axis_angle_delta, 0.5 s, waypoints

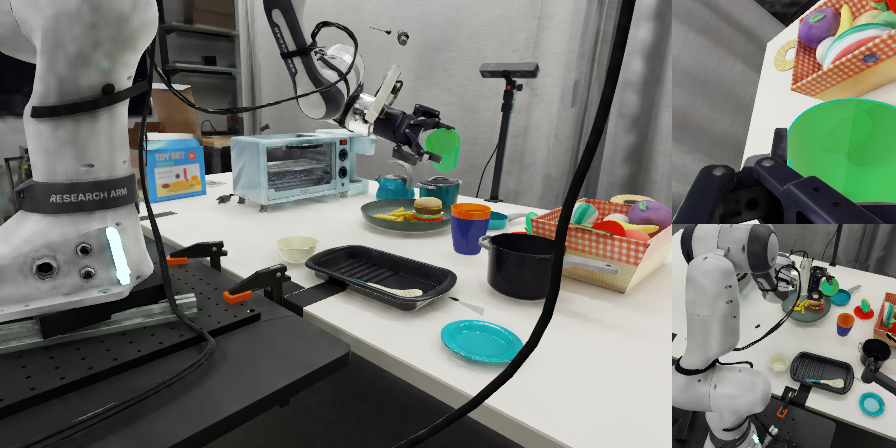R 675 -104 210, 46 -83 -32, -70 -11 -70, 78. Camera -133 -615 296, 66 70 -28, 73 -68 0

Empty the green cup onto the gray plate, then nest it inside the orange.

position: -2.5 -6.0 -0.4; rotation: -0.40 0.92 0.03 26.0; gripper: 3.8
